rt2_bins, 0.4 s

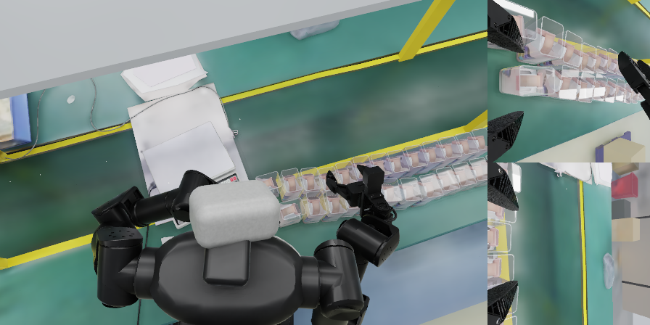R 379 -344 246, 81 20 -56, 25 -97 2, 92. L 232 -127 206, 25 -72 -65, -95 -32 0, 80. Camera -33 -26 1284, 37 1 -93, 5 -100 1

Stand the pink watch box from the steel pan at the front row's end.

1 128 128 128 128 128 128 0 128 128 128 128 128 128 37
